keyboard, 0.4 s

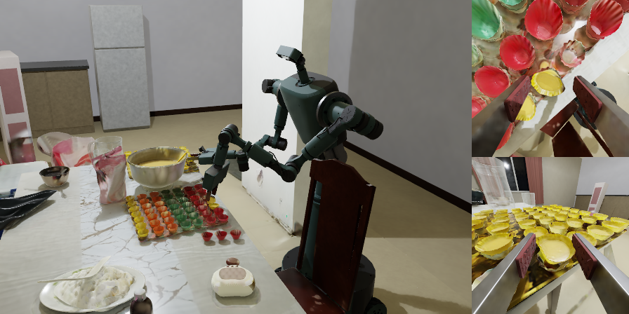R -237 788 2157, -96 15 24, 24 -1 97, 39. L -105 774 1652, -22 96 16, 41 -6 91, 47. Camera 827, 0 34 94, 100 0 0

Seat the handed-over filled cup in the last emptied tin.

R> d2 r11 s1 x4 L> a7 r18 w11 e6
